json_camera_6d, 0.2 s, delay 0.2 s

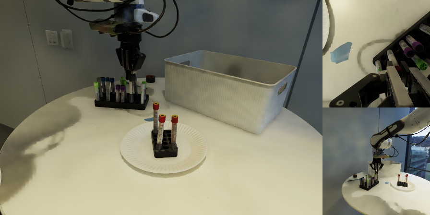R -102 -103 725, -4 90 43, -67 -34 66, 16. Camera 346, 3 -90 -44
{"arm": {"position": [-0.102, -0.103, 0.725], "rotation": [-0.744, 0.262, -0.615, -0.667, -0.340, 0.662], "gripper": 0.016}}

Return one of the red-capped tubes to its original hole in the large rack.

{"arm": {"position": [-0.101, -0.101, 0.729], "rotation": [-0.744, 0.268, -0.612, -0.668, -0.343, 0.661], "gripper": 0.000}}
